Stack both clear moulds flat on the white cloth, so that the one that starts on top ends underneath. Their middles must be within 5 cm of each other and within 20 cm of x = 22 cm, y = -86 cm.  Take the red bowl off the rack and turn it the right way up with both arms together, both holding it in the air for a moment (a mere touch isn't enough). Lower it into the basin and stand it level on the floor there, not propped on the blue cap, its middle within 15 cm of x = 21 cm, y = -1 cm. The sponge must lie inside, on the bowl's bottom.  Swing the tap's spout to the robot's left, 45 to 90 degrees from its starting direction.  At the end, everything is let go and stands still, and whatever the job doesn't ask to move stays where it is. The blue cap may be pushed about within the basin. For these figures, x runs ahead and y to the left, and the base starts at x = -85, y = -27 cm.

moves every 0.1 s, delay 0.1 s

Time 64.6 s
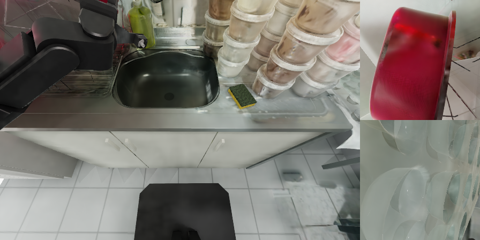C560 R677585313501551586500414551054e650527206 L453540358476505597456589484099e395544280

R495501474 L489487530493495509500
R495501466503500501500 L488496529494496506500
R496506456505501502500 L489502527496497503500
R470498465509499509500 L488505526498498502500
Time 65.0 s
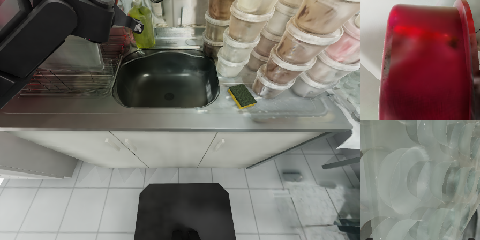C560 R676584301500551586499414551054e647529196 L450536370471511595448581474099e399538287

R444488479511496515500 L488504527
R425480490514493519500 L488504524499497501500
R425479490513492518500 L489503522499497501500
R433483488512493516500 L493502516
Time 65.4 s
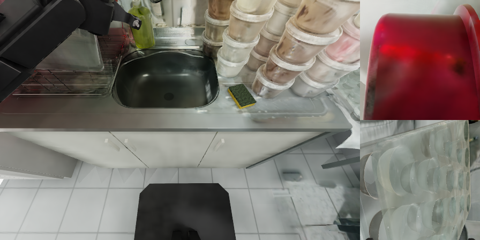C560 R658579296488537592513409538054e640536183 L447537378470512595448581474099e400536288

R441484489511495514500 L493501511
R458489492507496511500 L496500506
R471493494504497507500 L497499504
R485497497502499504500 L498499503
